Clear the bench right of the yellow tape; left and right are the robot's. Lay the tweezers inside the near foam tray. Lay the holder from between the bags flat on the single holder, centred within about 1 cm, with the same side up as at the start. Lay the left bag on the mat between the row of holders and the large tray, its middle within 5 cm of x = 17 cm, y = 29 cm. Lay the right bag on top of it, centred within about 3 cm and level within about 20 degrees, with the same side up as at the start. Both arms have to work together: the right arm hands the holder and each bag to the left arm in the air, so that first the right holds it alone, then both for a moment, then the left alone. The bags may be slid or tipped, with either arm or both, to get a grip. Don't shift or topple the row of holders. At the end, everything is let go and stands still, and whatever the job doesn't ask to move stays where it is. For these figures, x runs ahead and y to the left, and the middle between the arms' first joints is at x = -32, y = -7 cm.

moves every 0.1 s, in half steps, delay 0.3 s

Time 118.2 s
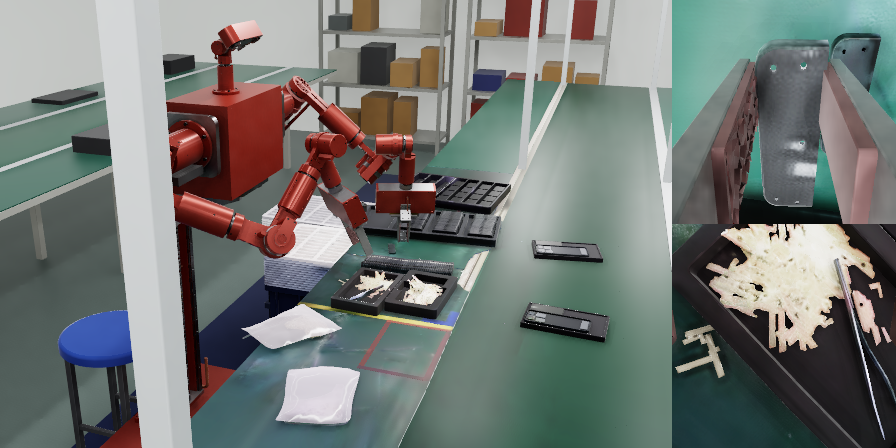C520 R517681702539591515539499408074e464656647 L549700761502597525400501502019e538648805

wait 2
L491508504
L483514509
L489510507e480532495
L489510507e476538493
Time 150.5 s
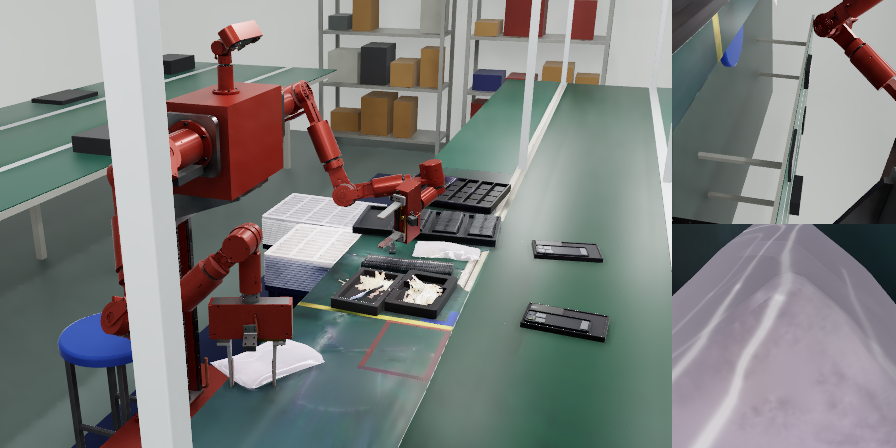C520 R456709589500600490400500500078e406676588 L530680726441514420497401485082e509674791

R497492498 L490498489497504501500e504502512
R499482490 L487500487496506502500
R498482492 L485500486496508502500
R500484496e502484478 L487500487496506502500
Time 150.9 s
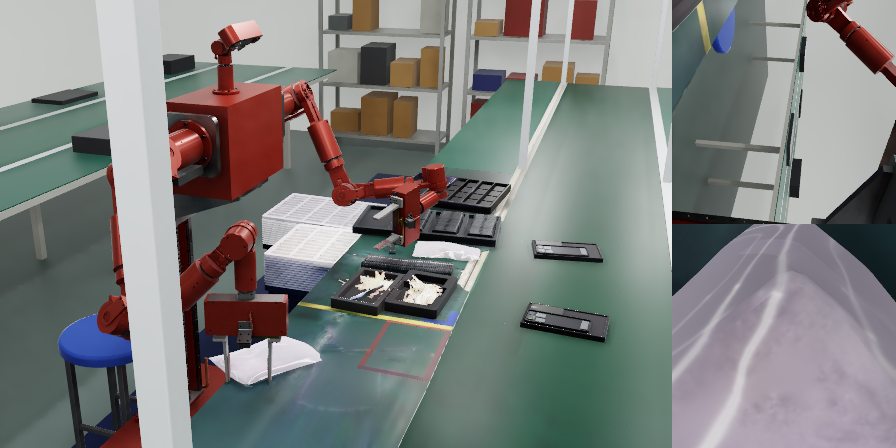C520 R453709592499600492400500504078e404676587 L527680722437511423497401489082e510673791

R501486498e501482475 L488500488496506502500
R501486498 L488500488497506501500
R500492500 L495498492
R500490500 L499490497497504501500
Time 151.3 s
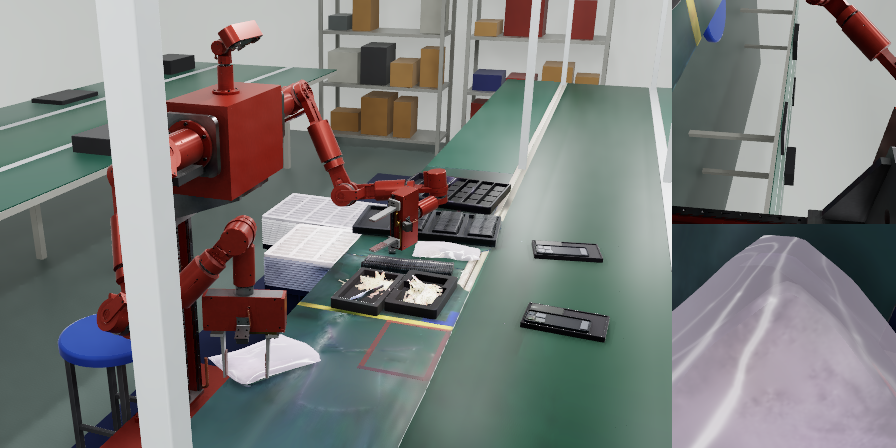C520 R453705591499600492400500504078e406674585 L524680720433507426499400492082e510673790

R500492500e496484479 L500490500e512494507
R500488500e497480475 L500486500496506502500e515492509
R499482497 L500482500495508501500
R501480498 L500476500495508501500
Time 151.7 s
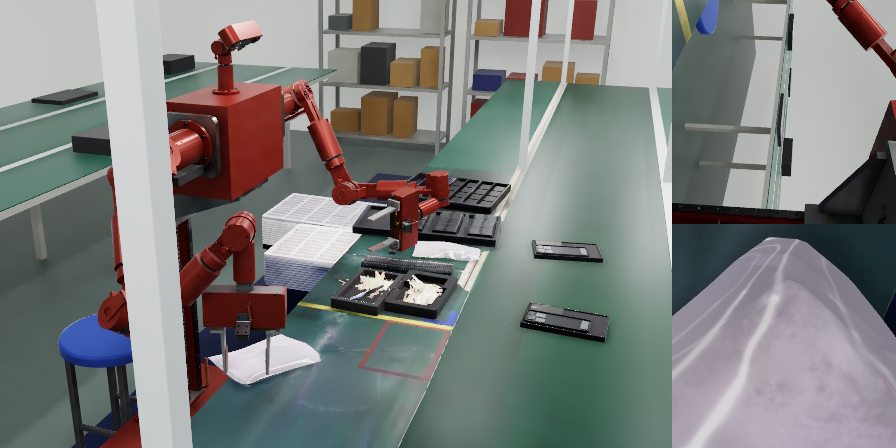C520 R453704591499600492400500504078e407672583 L523678718431506428498400494082e512671789

R500480500 L500476500495510501500
R500480500e505480480 L500476500495510501500
R501488498e498482480 L500486500
R499496497
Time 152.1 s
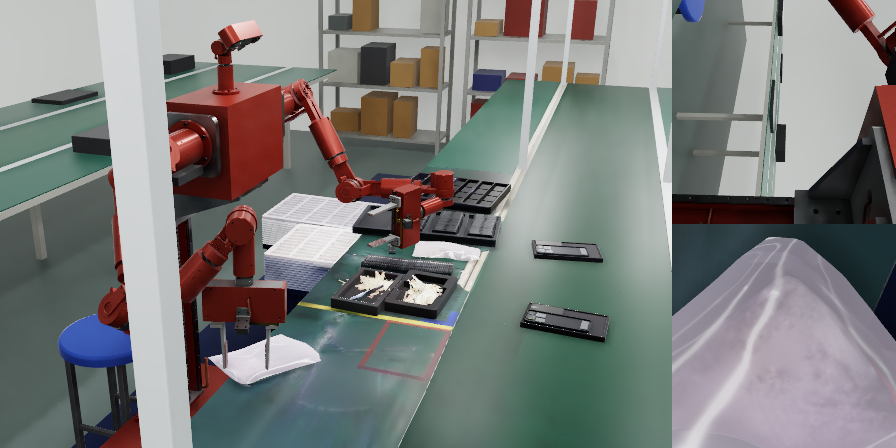C520 R453700590499600491400499504078e408669579 L523674718426502432500400498082e515669789

R500500500
hold
hold
R499502502503500499500e495502501
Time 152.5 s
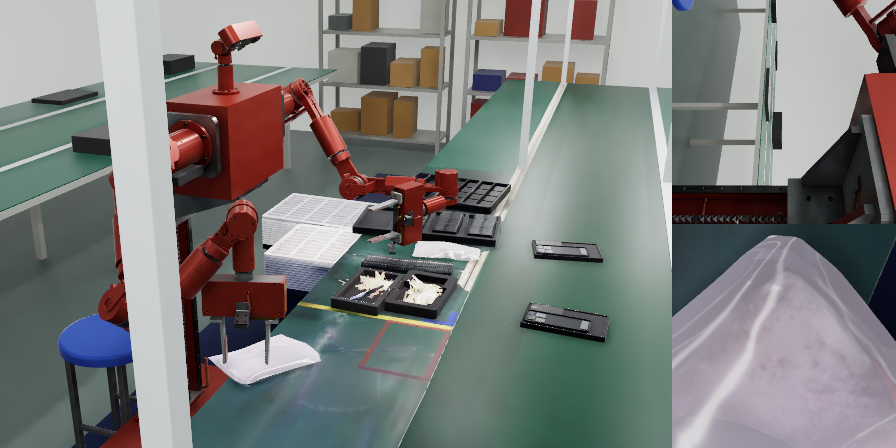C520 R453698591499600492400500504078e408667577 L523672718425501434500400499082e517667789

R494506506507494500500e487504502
R489512510515488502500e479506504
R486514515522484502500e472510508
R481516519528480500500e463512511
R480518521532478498500e455512513
R479516520534476495500e448512513
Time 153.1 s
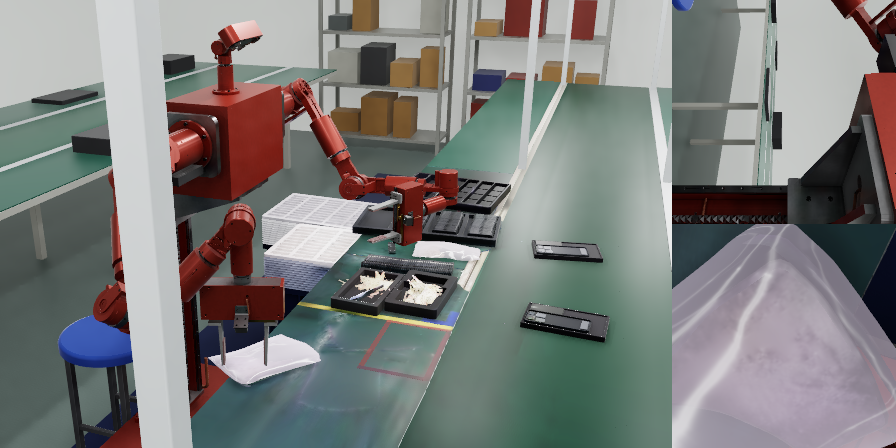C520 R451700592499600501400499496078e404668578 L523673718425501434500400499082e517667789

R476512516535476488500e442510514
R476508513535480484500e439508517
R477504507533482480500e439504517
R481500500529484475500e440500515
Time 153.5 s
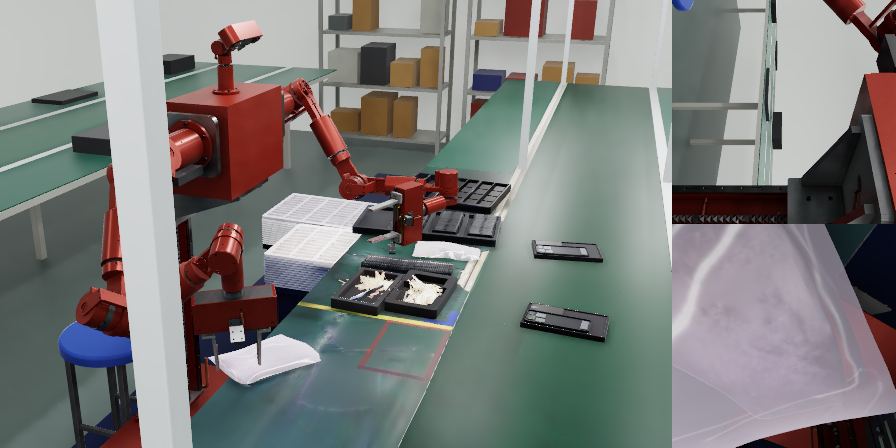C520 R447703596501597526403507478079e395670581 L523673718425501434500400499082e517667789

R483498494525486473500e442496514
R482496487521490473500e446494512
R484494483517494475500e452492510
R485492482513496478500e458492507
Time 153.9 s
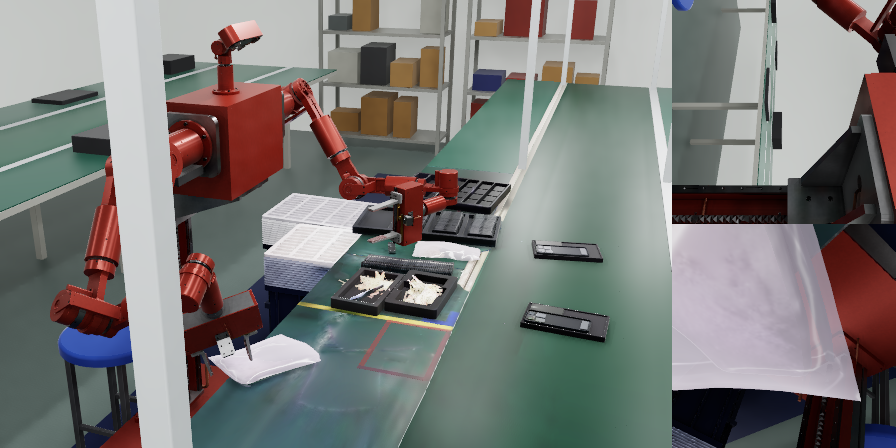C520 R443704596512588547410529468079e383671584 L523673718425501434500400499082e517667789

R488492481508498479500e465492507
R490494485505500484500e473494507
R495496490503500490500e485496502
R498498496e496498500
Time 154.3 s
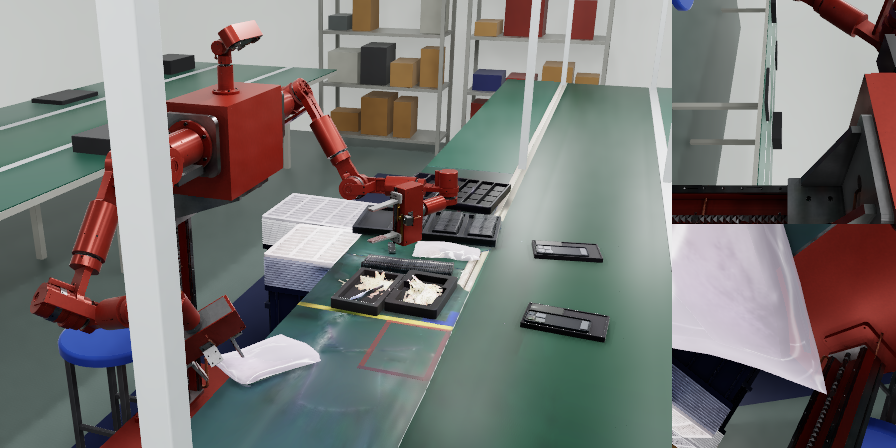C520 R440702593524579556418547468079e375669586 L523673718425501434500400499082e517667789

hold
hold
hold
hold
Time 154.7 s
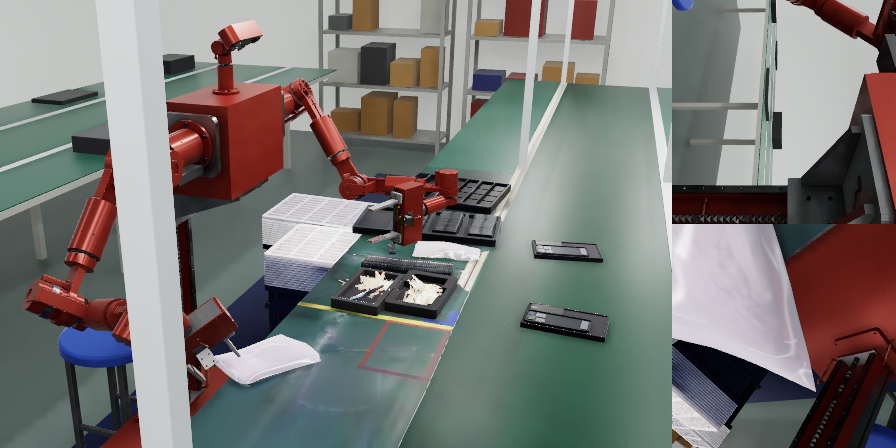C520 R439702592527578557420551469079e372669587 L523673718425501434500400499082e517667789

Re502500501
R502500501503498495500e501504505
R503502502508496486500e502510513
R504504505514496480500e501516522
R502504508514498476500e501520529
R501504510516498470500e500522535
R501506510518500466500e501524538
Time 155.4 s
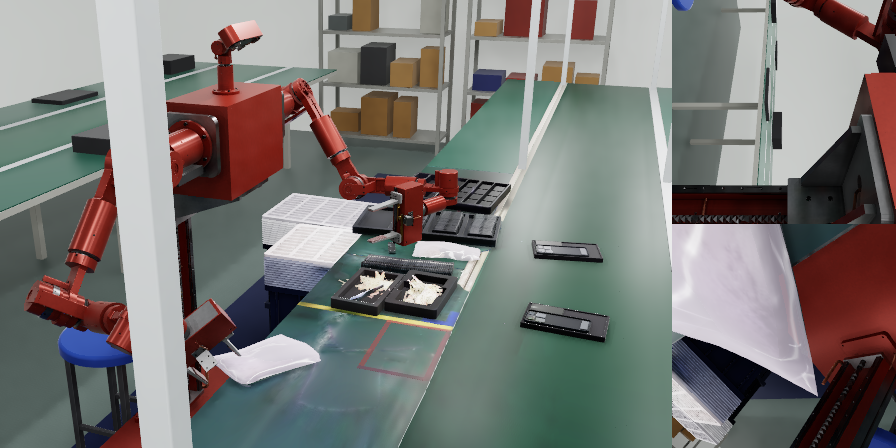C520 R440702592533572561426560470079e372671589 L523673718425501434500400499082e517667789

R498508511519502465500e501524540
R494508513518504459500e501524545
R492510514516508458500e499522548
R489512514513512459500e499520548
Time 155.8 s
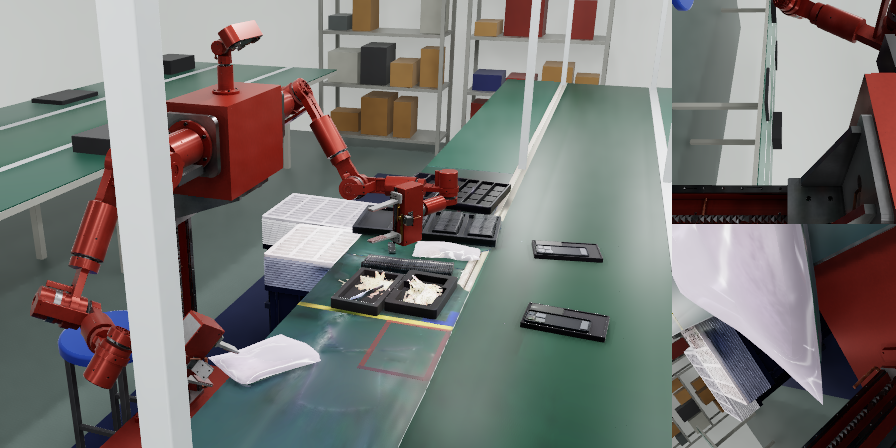C520 R440704593548554570443579478079e372675597 L523673718425501434500400499082e517667789

R489510514510514460500e497518547
R487510513510514464500e497514543
R486510512508516467500e500512539
R486508512506516471500e498510538
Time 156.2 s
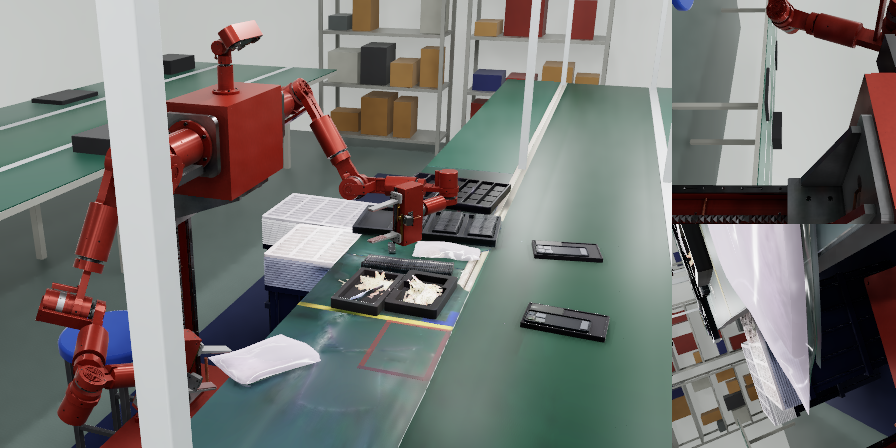C520 R438706596566530569470595489079e372679606 L523673718425501434500400499082e517667789

R488508512503514476500e498508531
R492506509500512484500e499506525
R494502506501508491500e498504515
Re500500504
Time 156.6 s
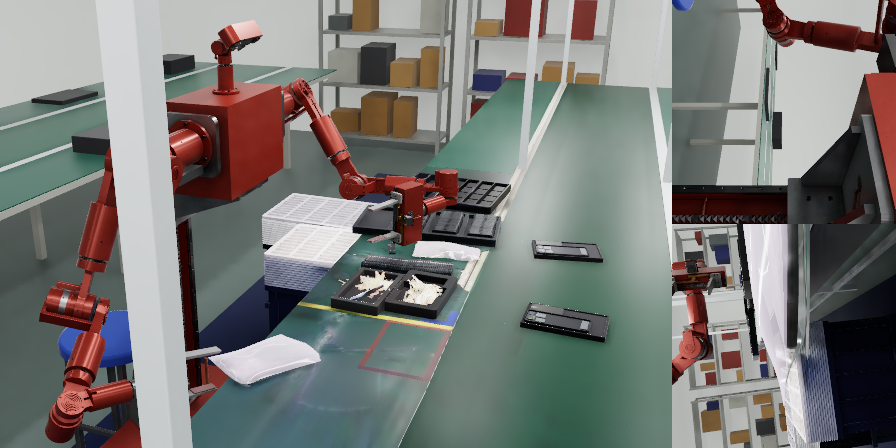C520 R435708599577511563490599494079e371681613 L523673718425501434500400499082e517667789

hold
hold
hold
hold
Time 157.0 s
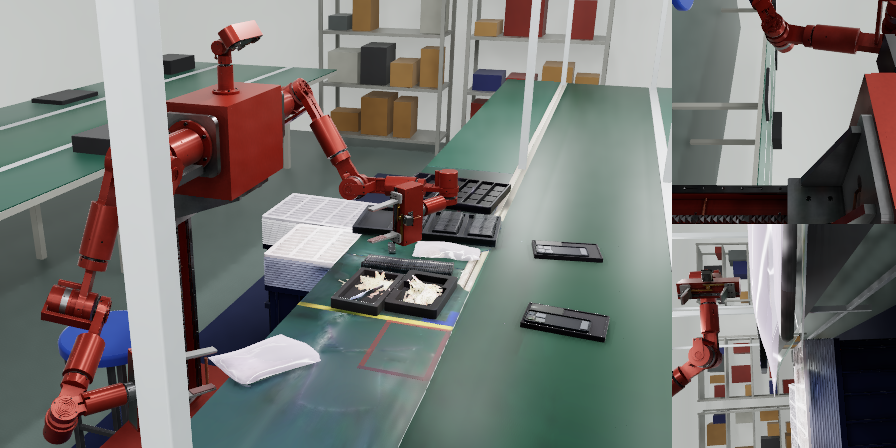C520 R434708599580508560494600495079e371682616 L523673718425501434500400499082e517667789

R510502506504500498481
R520502514506500494481
R514502511503500495492
R514502511503500495500
R520502517505500496500
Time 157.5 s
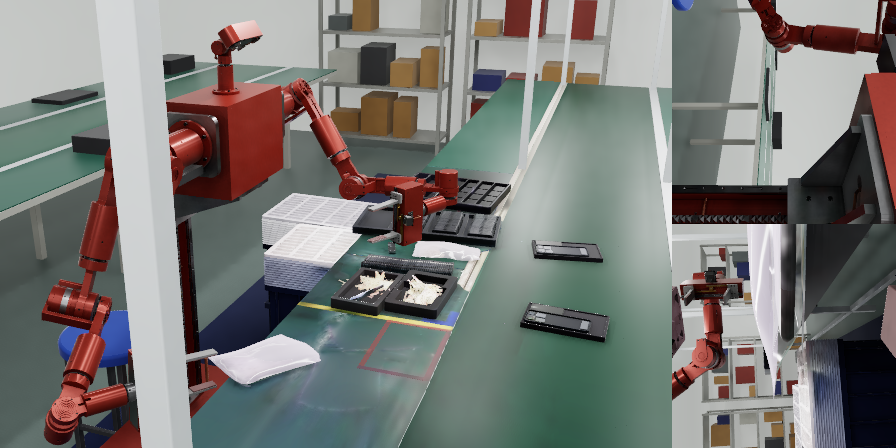C520 R436708600580505560496600497062e372682617 L523673718425501434500400499082e517667789

R515502514
R516502512501500498487
R520502514501500498487
R513500510500500500494
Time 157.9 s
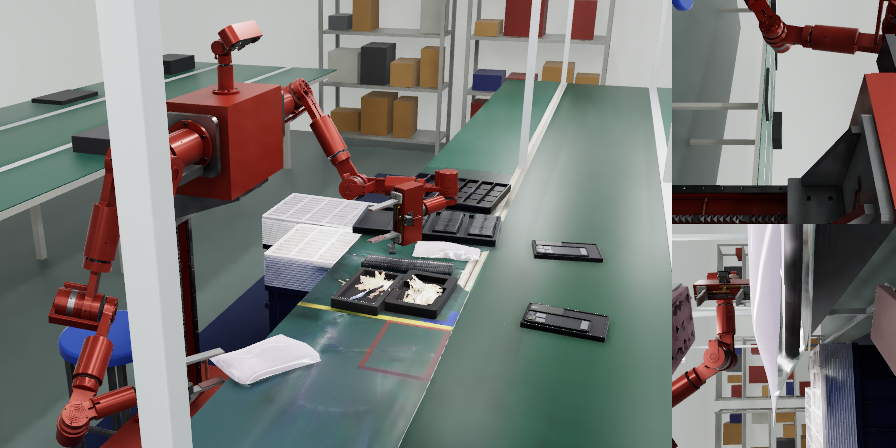C520 R439709603580501560499600500061e375684619 L523673718425501434500400499082e517667789

R514500511
R520502514
R513502510
R503498502500500500460
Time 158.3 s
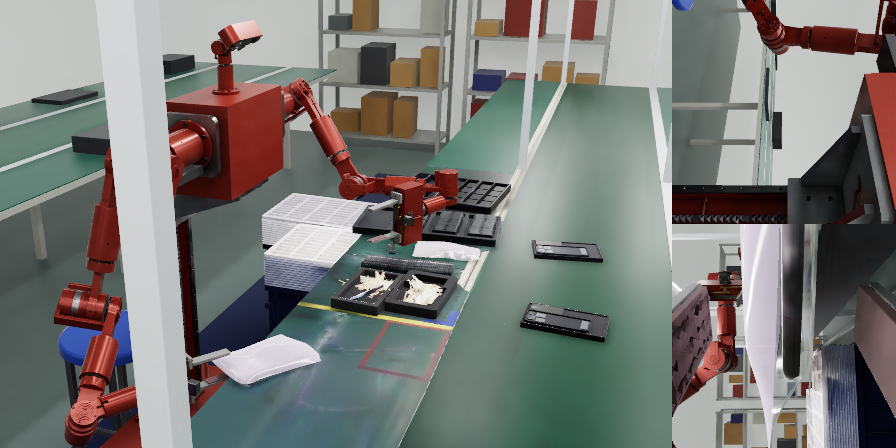C520 R442709606580501560500600499048e376685621 L523673718425501434500400499082e517667789

R500498500500500500460
R502498501500500500467
R502500501500500500485
R500500500500500500491
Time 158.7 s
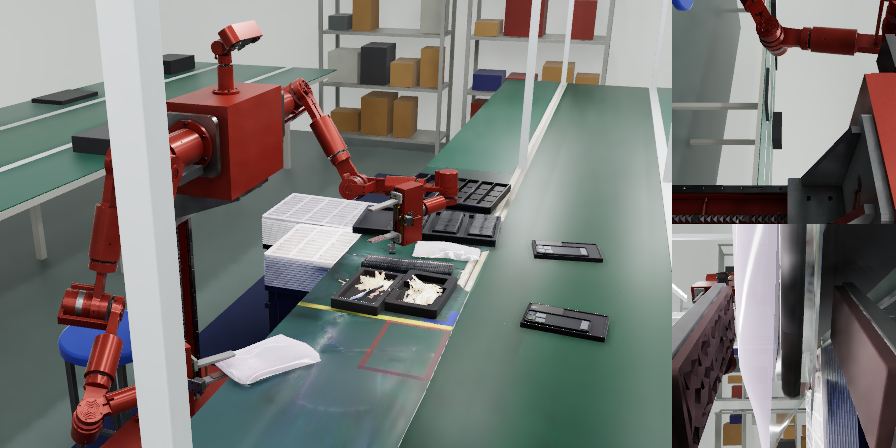C520 R443709607580501560500600499014e377685622 L523673718425501434500400499082e517667789

R500500500500500500491
R500500500500500500491
hold
hold
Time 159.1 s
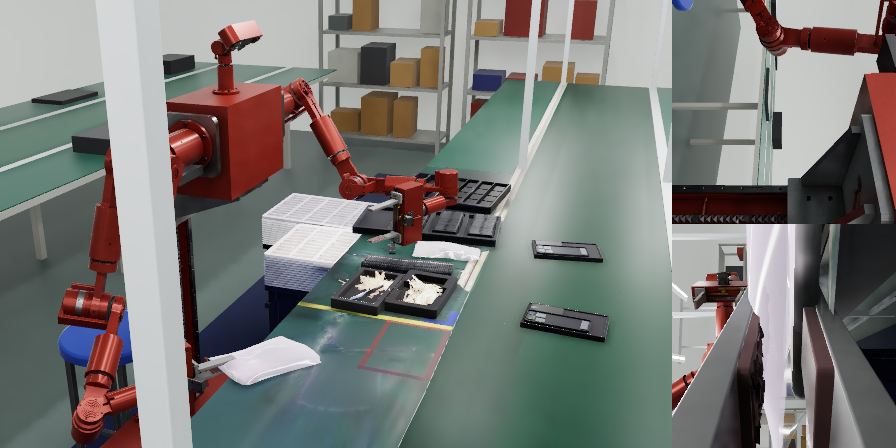C520 R444709607580501560500600499009e377685623 L523673718425501434500400499082e517667789

hold
R500490500
R500480500
R500476500
R500476500
R504478500499496502491
R509480501498494503491
R509480501498494503491
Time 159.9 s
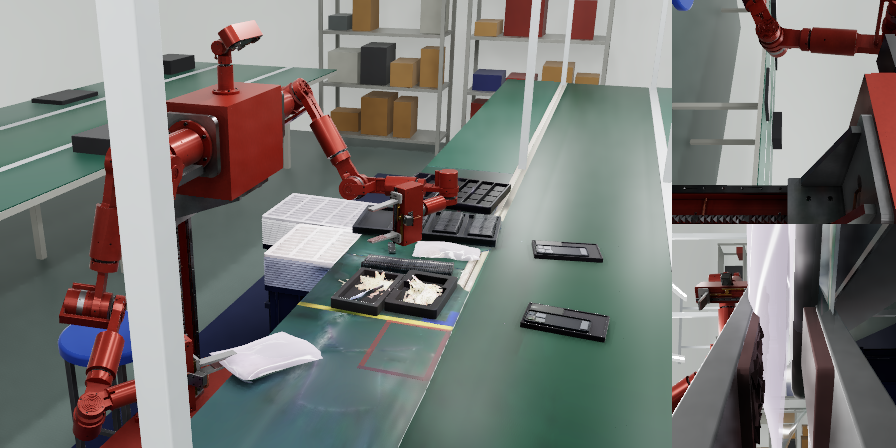C520 R444704607580501560499600499010e378685624 L523673718425501434500400499082e517667789

R510478499495494504491
R510478499495494504491
R510480499496494502491
R510480499496494502491
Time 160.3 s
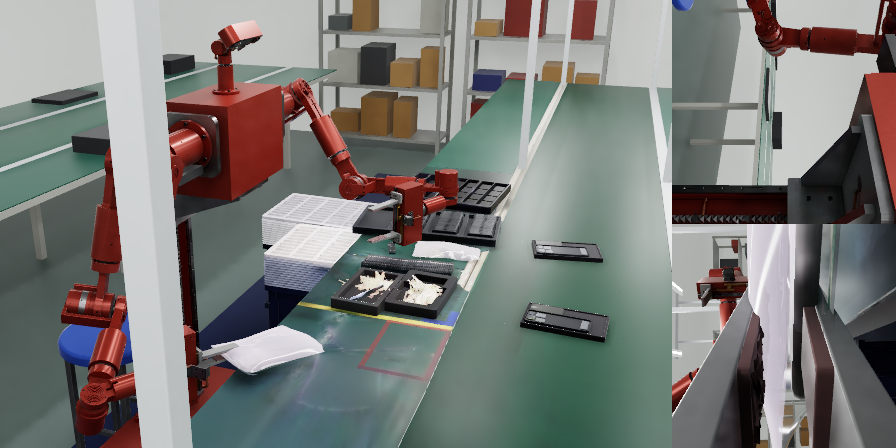C520 R446700607578505563496600497009e379686623 L523673718425501434500400499082e517667789

R510478499495496504491
R510478499497496505491
R512480500497494505491
R507478500494494506491
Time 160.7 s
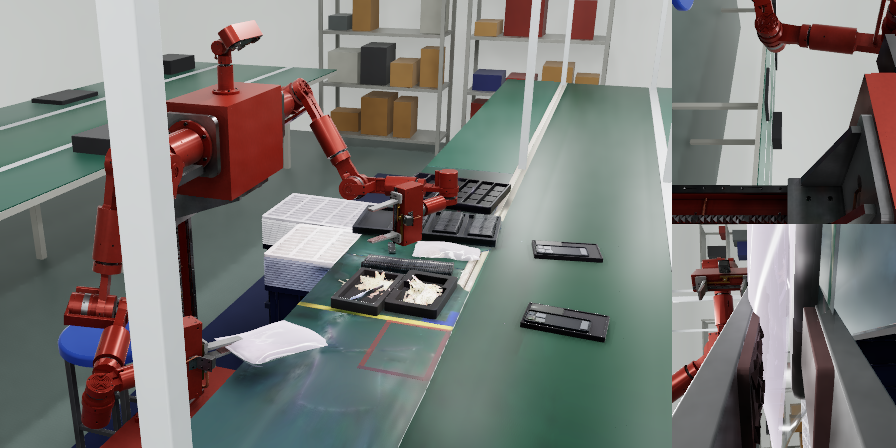C520 R448696606575509566494600494010e381686621 L523673718425501434500400499082e517667789

R500478500492494505491
R499478502492492505491
R500476500494492506491
R500476500493494508491
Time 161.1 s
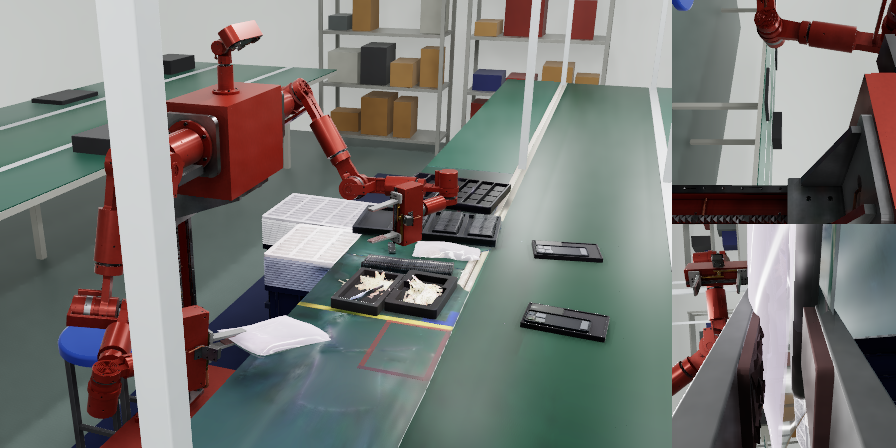C520 R449691606572514568490599490009e383686618 L523673718425501434500400499082e517667789

R500478500491494506491e491494480
R500488500496496502491e488494486
hold
hold
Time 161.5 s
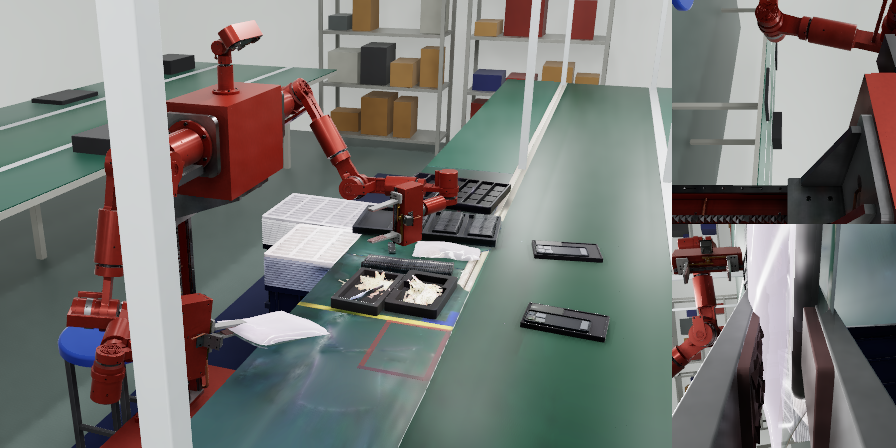C520 R450686607567521571486598485010e383685615 L523673718425501434500400499082e517667789

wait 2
R509500505503500499491e505502503
R535502523509496496491e525508508
R572504548517488491491e552514518
R604500575523482488491e579516524
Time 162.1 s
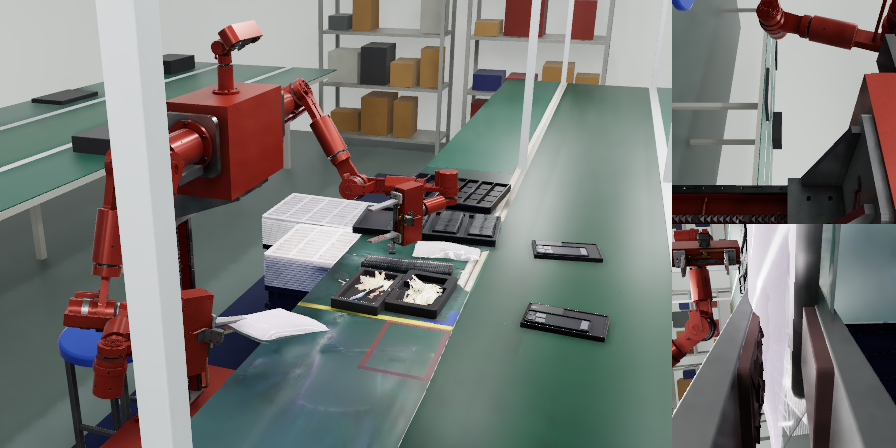C520 R450685607567521572486598484010e385685614 L523673718425501434500400499082e517667789

R626492604526476488491e597514533
R639482633528468489491e613508538
R643472659525462489491e623498539
R633462678518458490491e627486544
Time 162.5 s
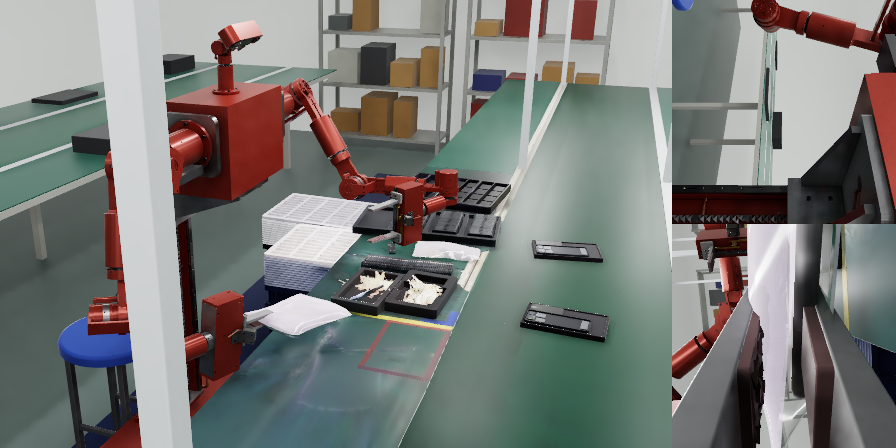C520 R470686622558504581494600500009e398687619 L523673718425501434500400499082e517667789

R613456692508454491491e626474543
R589456701500452493491e619466544
R561464689491456495491e603460541
R537474667487462494491e588458539
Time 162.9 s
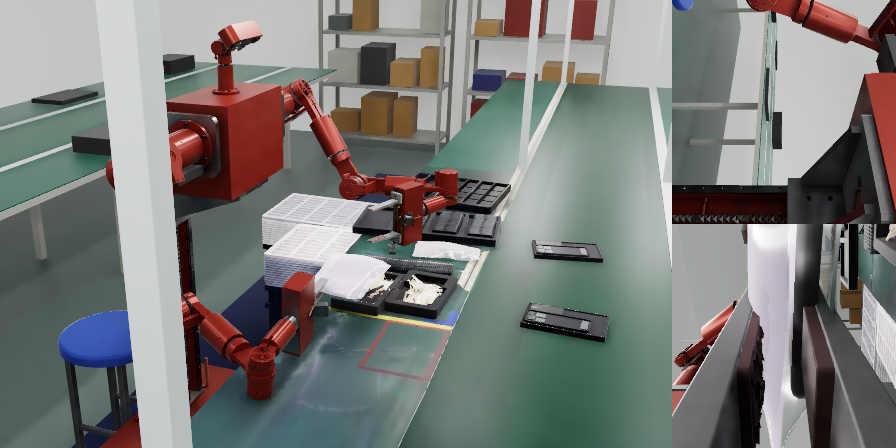C520 R498679658531489594498599512010e422685627 L523673718425501434500400499082e517667789

R521484636487468494491e570460531
R508492598486476496491e552468522
R502496555490486497491e529480513
R499498521e510494506
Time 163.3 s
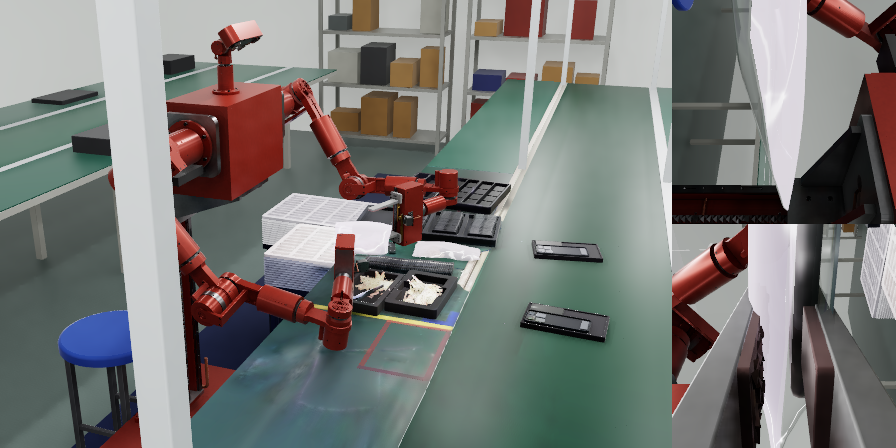C520 R507674694503496600499600504009e441678635 L523673718425501434500400499082e517667789

R500500504
hold
hold
hold
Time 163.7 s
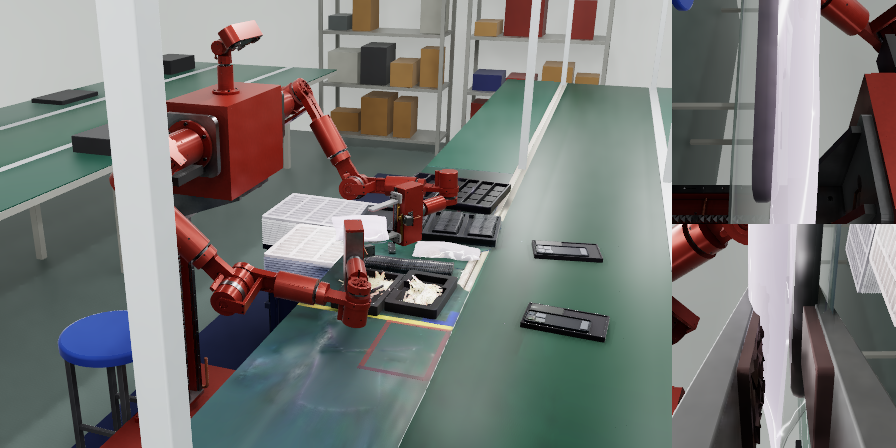C520 R508673700496500600501600500010e446674637 L523673718425501434500400499082e517667789

L500500500500500500460
L500500500500500500460
L500500500500500500460
L500500500500500500460
L500500500500500500465
